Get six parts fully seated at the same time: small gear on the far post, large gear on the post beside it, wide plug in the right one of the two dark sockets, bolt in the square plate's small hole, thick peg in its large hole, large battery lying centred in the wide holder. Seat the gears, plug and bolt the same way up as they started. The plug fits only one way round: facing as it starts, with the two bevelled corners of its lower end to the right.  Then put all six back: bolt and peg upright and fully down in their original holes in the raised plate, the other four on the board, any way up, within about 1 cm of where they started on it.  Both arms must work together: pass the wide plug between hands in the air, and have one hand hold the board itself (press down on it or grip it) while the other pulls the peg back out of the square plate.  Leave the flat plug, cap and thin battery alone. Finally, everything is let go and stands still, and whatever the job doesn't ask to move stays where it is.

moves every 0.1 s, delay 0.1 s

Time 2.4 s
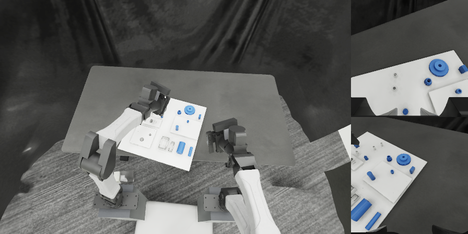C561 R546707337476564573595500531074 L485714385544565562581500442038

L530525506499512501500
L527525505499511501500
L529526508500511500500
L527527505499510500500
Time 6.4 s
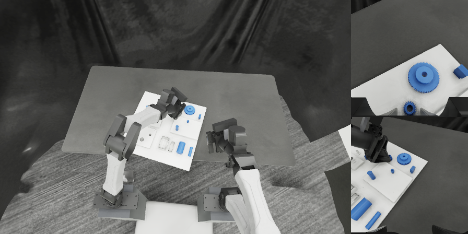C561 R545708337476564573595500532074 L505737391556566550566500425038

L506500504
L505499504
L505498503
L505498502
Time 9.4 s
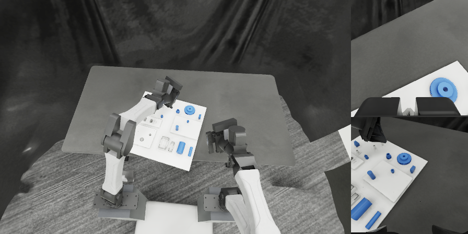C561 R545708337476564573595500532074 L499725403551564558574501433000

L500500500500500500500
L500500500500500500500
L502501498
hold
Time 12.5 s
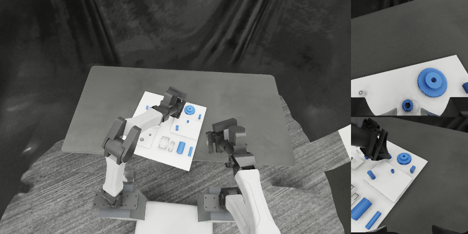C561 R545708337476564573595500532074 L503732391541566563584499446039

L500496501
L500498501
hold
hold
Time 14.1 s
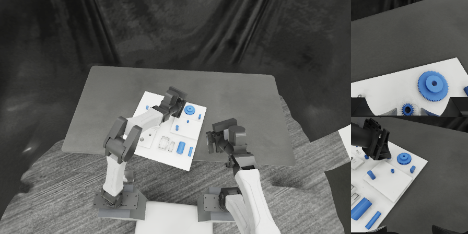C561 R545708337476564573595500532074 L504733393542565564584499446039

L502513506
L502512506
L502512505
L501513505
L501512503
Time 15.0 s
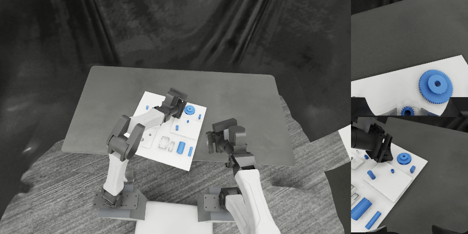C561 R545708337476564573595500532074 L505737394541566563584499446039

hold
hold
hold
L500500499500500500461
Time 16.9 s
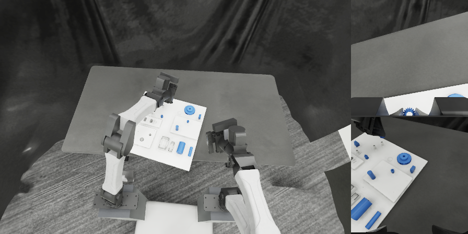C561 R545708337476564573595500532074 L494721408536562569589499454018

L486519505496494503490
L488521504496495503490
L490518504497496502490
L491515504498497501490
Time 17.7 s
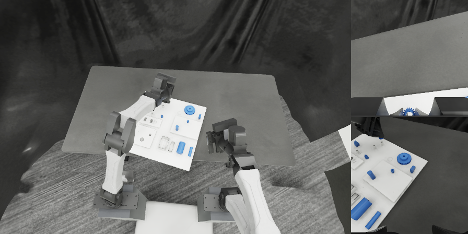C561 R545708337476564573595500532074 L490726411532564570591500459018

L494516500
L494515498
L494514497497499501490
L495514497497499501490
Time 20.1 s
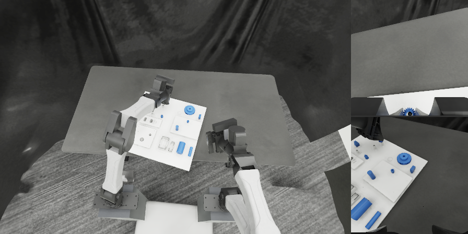C561 R545708337476564573595500532074 L488731411530566569592499460018

L500508496
L499508496
L499508495
L499510495
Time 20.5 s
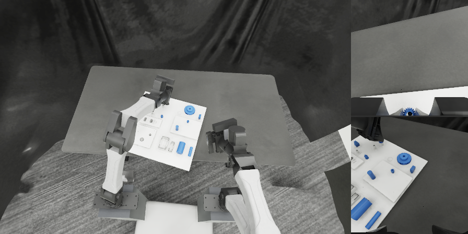C561 R545708337476564573595500532074 L488732411530566569592499460018

L499511495
L500511496
L500511496
L500512496
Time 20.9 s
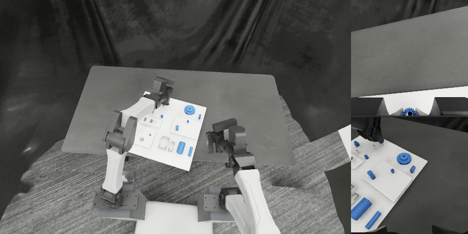C561 R545708337476564573595500532074 L488732411530566569592499460018

L500512496
L499512496
L499512497
L500511498
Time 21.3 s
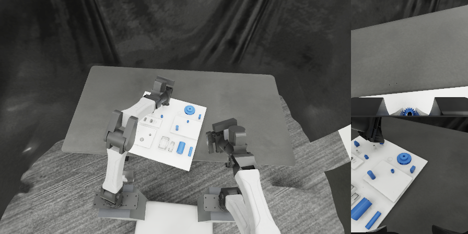C561 R545708337476564573595500532074 L488734411530566569592499460018

L500510499
L500509499
L501507500
L501505500
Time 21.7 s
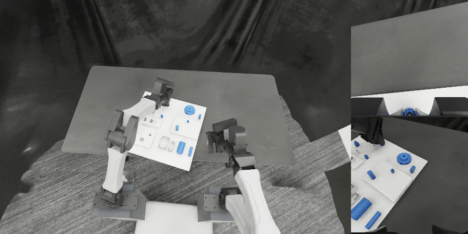C561 R545708337476564573595500532074 L488736411530567568592499460018

L500503500
hold
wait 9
R495502500498502500488 L501501500500501500518
R491503500496504501488 L500501499500501500518
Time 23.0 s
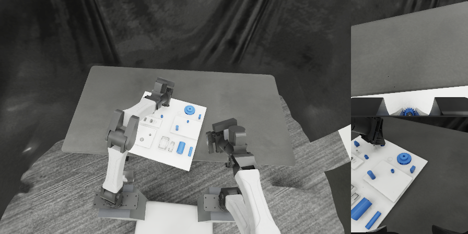C561 R545708337476564573595500532070 L488737411530567568592499461018

R482507500492509501500 L499493497500501500517
R477508501489514501506 L498484495
R473507502487519501500 L494469490
R473504503487523501500 L491456486
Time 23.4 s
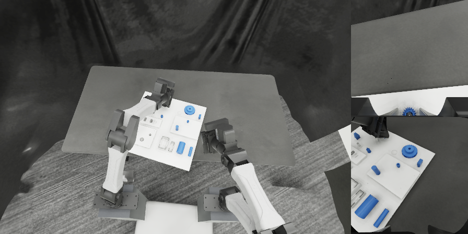C561 R538712335478572566596502529061 L488737411530567568592499460035

R485500504491520501500 L492455487
R486501503492520501500 L486447488
R485503502491520501500 L480446487
R483503502491518501500 L478454485
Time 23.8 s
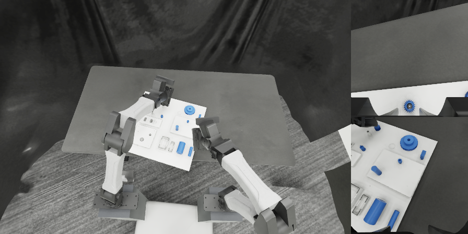C561 R530715336489580559599504514062 L487729408530568567592500460035

R479503501491517501500 L469462481500504499500
R480503500491517501500 L464470476500508499500
R480503500491517501500 L463477471499510499500
R478505500490516502500 L464480470500513499500
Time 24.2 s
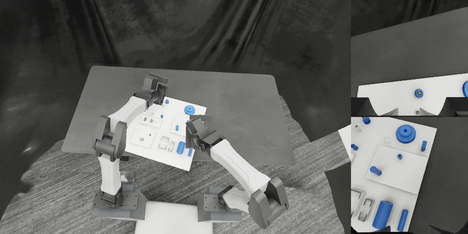C561 R523717336497586551600504500062 L477722403531568567591500458035

R479505499490517501500 L467479471501516498500
R478506499490516501500 L468480470502518498500
R478509499490515501500 L468480470503518497500
R480512499491514501500 L468481469503519498500
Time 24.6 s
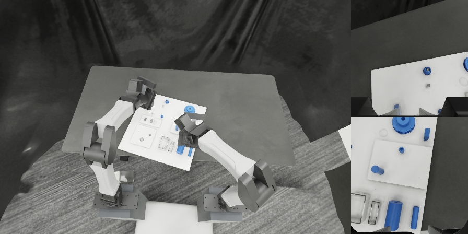C561 R516720336503591541599503486062 L464721396537569562586499449035

R480515499491514501500 L469482469503519498500
R482513498493511502500 L470483468503520498500
R484511499495509502500 L470484467503520498500
R485508500496507503500 L470485465502520498500
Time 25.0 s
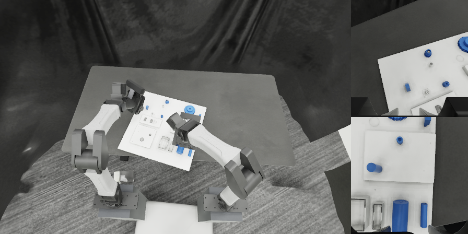C561 R511725335509594532597499474062 L452720388546569556578499437035

R485506501498505503500 L470485465502520498500
R485505502499503503500 L471485464502520497500
R486504502500502503500 L472486463502520497500
R488502503500501503500 L472485463502521497500
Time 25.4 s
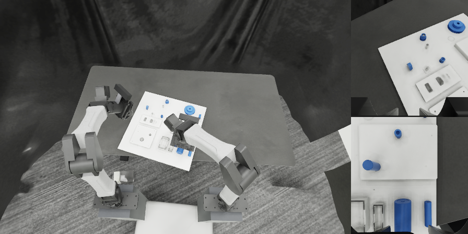C561 R509728334511595529595498470062 L439720380554569548568498426035

R490500504500501503500 L472482465503521498500
R490499505501501504500 L474480469505520498500
R490498505501501504500 L485484477504516497500
R490498505501500504500 L489490477502514496500
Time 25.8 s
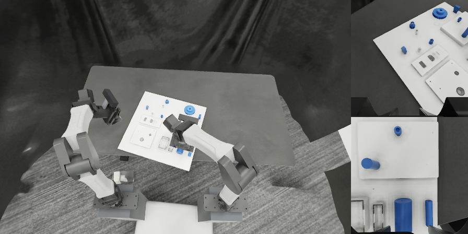C561 R509729334512595528595497470062 L428717372561568540555500417035

R491498505501500503500 L490492479501513496500
R492498504501500503500 L489490482501511497500
R494499503 L488488485502509497500
R497500501 L491488487502508497500
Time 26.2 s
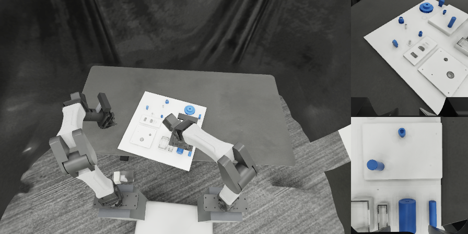C561 R507729335509595529595500469062 L423718366566568533546498411035

L495489489502506497500
L496489491502505497500
L496489492503504498500
L495488494503504498500
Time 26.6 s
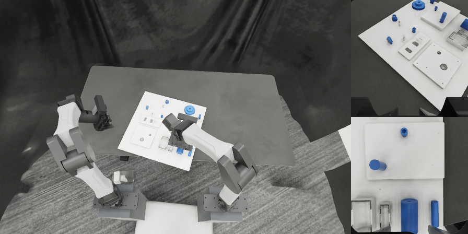C561 R506729335508595529595501469062 L420718363568568528540498408035

L494489495503503498500
L495489496503503498500
L497490497502501498500
L500490499502501498500
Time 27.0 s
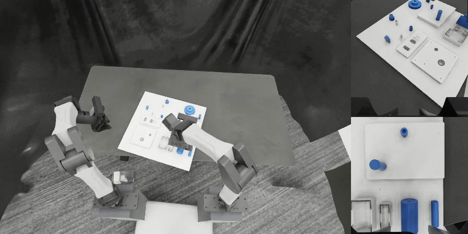C561 R506729335508595529595501469062 L418717362569567526537499407035

L501489500
L500489501502499498500
L500490501502499498500
L500491502502499498500
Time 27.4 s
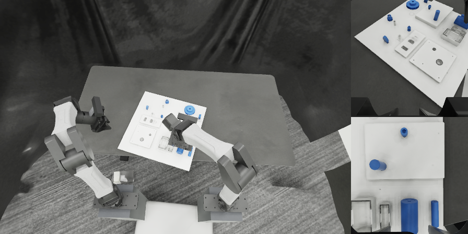C561 R506729335508595529595501469062 L418717361570567526536499407035

L500493501
L501495501
L501497500
L500497500
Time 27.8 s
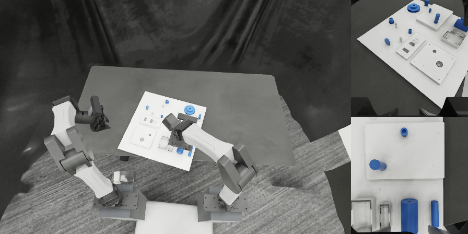C561 R506729335508595529595501469062 L418716361571565527536499407035

L500498500
L500498500
L499498500
L499498500
L499498500
L500498501
L500498500
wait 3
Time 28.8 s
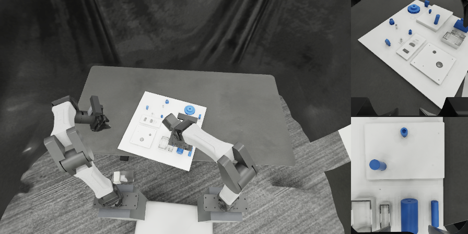C561 R506729335508595529595501469062 L418715361571565527536500407035

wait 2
R501503503
R503506505
R503507506
R502508506501500500500
R503508507
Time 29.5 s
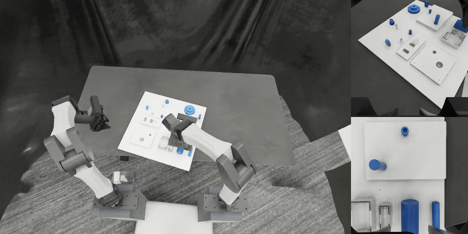C561 R506730336509595529595500470062 L418715361571565527536500407035

R505510507
R506509505
R506510503
R506511501
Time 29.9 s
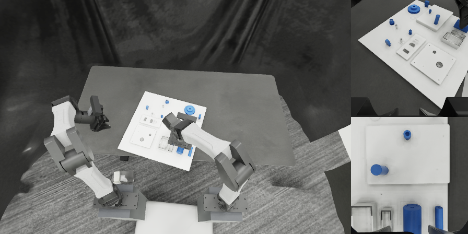C561 R506731338508595530595502470062 L418715361571565527536500407035

R506511500
R506509499
R506507499
R506506499
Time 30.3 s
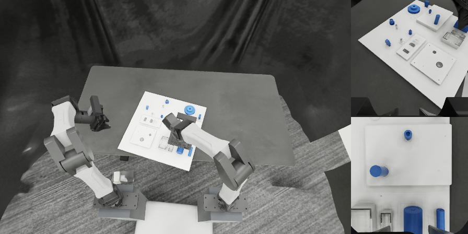C561 R506732338508595530595502470062 L418715361571565527536500407035

R506506499
R507506498
R506505498
R503502499
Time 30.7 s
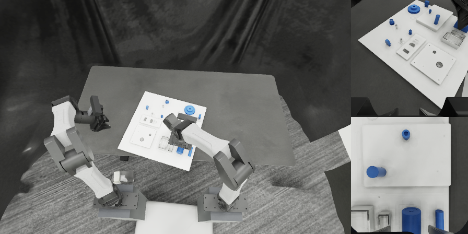C561 R507733338509595530595501470062 L418715361571565527536500407035

hold
hold
hold
R500499500500501500460
R500500500500501500460
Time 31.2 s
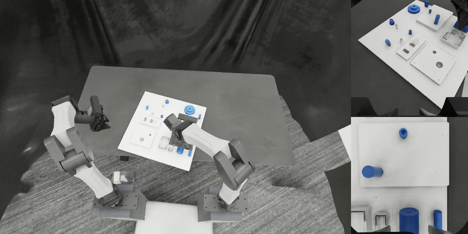C561 R507734338509595529595500470055 L418715361571565527536500407035

R500500500500501500460
R500499500500501500471
R500500500500501500472
R500500500500500500472
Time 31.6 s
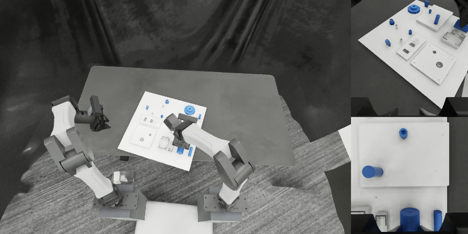C561 R507734338509595529595500470029 L418715361571565527536500407035

hold
R499491500
R497483501
R487467503
R477455507
R468461510496499501490
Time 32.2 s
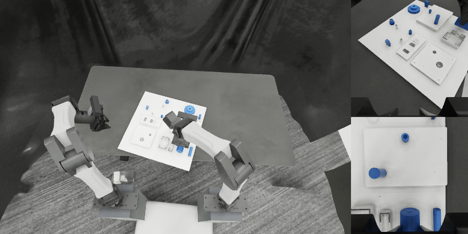C561 R506728340509595530595501469029 L418715361571565527536500407035

R466475508491499501490
R473491501487500500490
R479503495485500500490
R482506493486500501490
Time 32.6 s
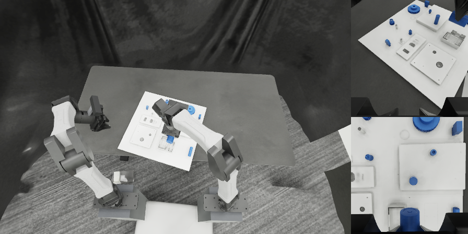C561 R494720347506596527595503469029 L418715361571565527536500407035

R481506495488499502490
R483504496490499502490
R487505494493499502490
R490505492495499502490
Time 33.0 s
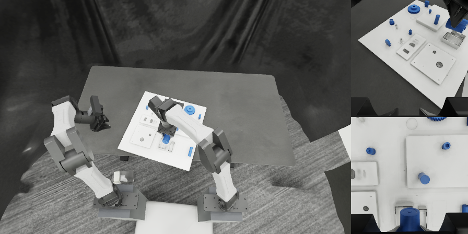C561 R489723348506598518595500469029 L418715361571565527536500407035

R491505491496499502490
R491506492496499501490
R491509492497499501490
R490509492
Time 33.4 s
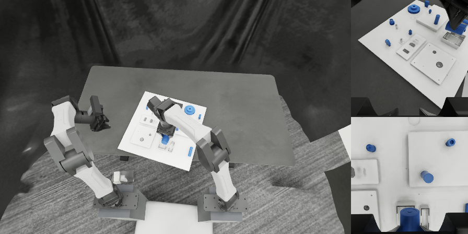C561 R488724347505599515595500469029 L418715361571565527536500407035

R490508492
R491507493
R493506494
R495505495
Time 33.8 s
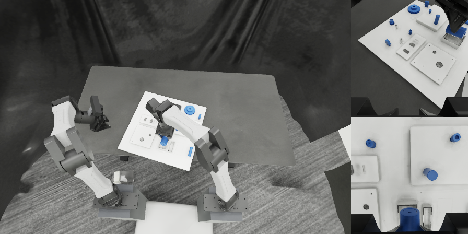C561 R487726346505599515595500469029 L418715361571565527536500407035

R495504496
R495504495
R495504495
R496504496
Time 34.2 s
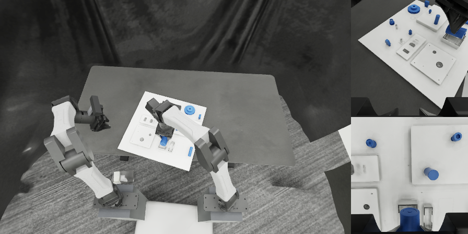C561 R486726346505599515595500469029 L418715361571565527536500407035

R498503497
R499502498
hold
hold
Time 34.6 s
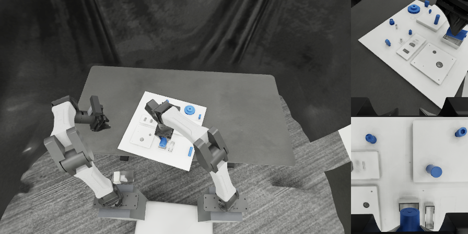C561 R486727345504599514595500470029 L418715361571565527536500407035

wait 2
R499502499
R498506498500499500490
R499507501
R500506504
R502504508
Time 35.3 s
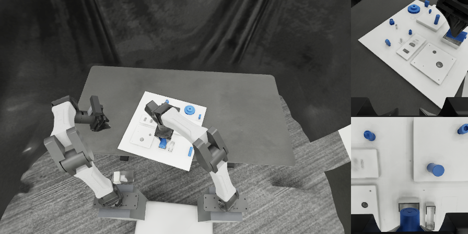C561 R485728344504599513595500470029 L418715361571565527536500407035

R503503509
R503502509
R504500510
R503500509503500500490
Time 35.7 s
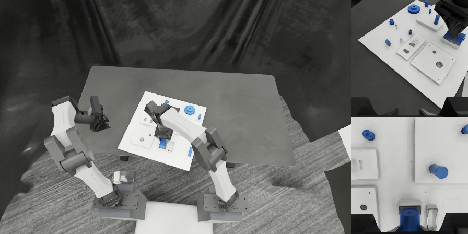C561 R485730345505599513595499470029 L418715361571565527536500407035

R502499508504500500490
R501499506505500500490
R501499503505499499490
R501498504506499499490
